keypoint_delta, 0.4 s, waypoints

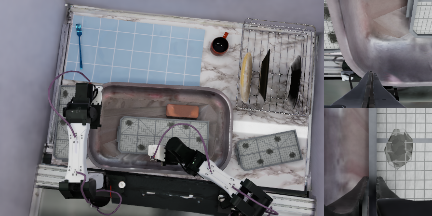R -2 1459 3, -71 70 5, 6 0 100, 7. L -262 1300 118, 2 100 7, 100 -1 -7, 0. Camera 1505, 0 99 14, 100 0 0

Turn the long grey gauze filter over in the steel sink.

R502516497502500504501501490
